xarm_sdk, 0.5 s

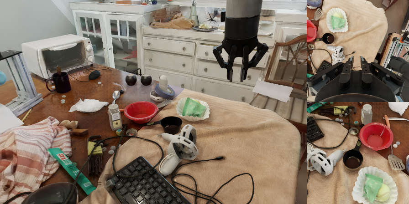R 453 -23 298, -9 -10 -99, -95 -30 11, 22. Camera 381 527 518, 45 -73 -52, -85 -52 -1
arm.set_servo_cartesian([453.4, -23.2, 298.4, 173.5, -3.7, -71.9])
arm.set_gripper_position(219)

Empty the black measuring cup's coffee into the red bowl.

arm.set_servo_cartesian([591.5, -48.4, 214.2, 167.6, -10.4, -108.3])
